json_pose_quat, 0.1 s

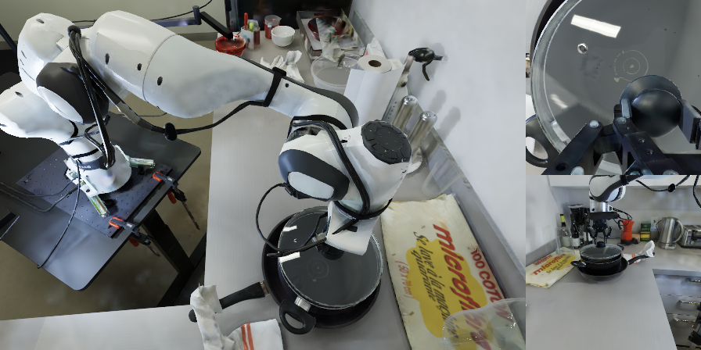R 761 17 182, -1 1 -100, 63 78 0, 46. Camera 733 -277 778, -27 54 -80, 90 44 -1
{"arm": {"position": [0.761, 0.017, 0.182], "rotation": [0.007, -0.335, -0.942, 0.000], "gripper": 0.046}}

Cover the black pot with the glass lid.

{"arm": {"position": [0.761, 0.017, 0.167], "rotation": [0.001, -0.335, -0.942, -0.002], "gripper": 0.007}}
